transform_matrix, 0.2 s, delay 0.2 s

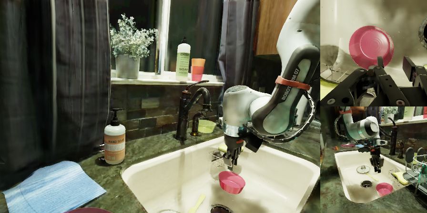R 449 -17 -63, 4 -26 -96, -17 95 -26, 36. Camera 126 600 296, 81 -55 -19, -55 -83 6
matrix: -0.985 -0.168 0.041 0.449 -0.173 0.950 -0.261 -0.017 0.005 -0.265 -0.964 -0.063; gripper: 0.036

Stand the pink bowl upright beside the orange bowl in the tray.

matrix: -0.987 -0.154 0.044 0.465 -0.160 0.944 -0.290 -0.017 0.003 -0.293 -0.956 -0.102
